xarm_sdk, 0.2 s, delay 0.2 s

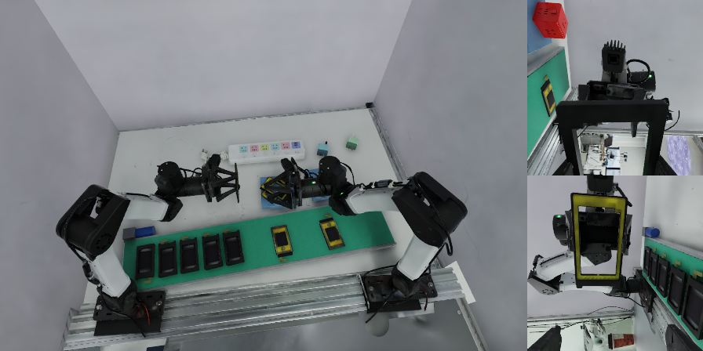R 255 -34 205, 0 99 -10, 1 -10 -99, 77. L 295 73 212, 4 -100 0, 6 0 100, 56. Camera -180 -6 967, 55 -1 -84, -6 -100 -3
right.set_servo_cartesian([255.1, -33.7, 204.9, -95.8, -0.5, -0.1])
right.set_gripper_position(691)
left.set_servo_cartesian([294.6, 72.8, 211.7, 90.1, 3.6, 2.3])
left.set_gripper_position(509)

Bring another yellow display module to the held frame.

right.set_servo_cartesian([237.7, -44.6, 168.2, -115.1, -0.6, 1.7])
right.set_gripper_position(696)
left.set_servo_cartesian([288.8, 110.8, 213.7, 89.2, 2.7, 0.5])
left.set_gripper_position(370)
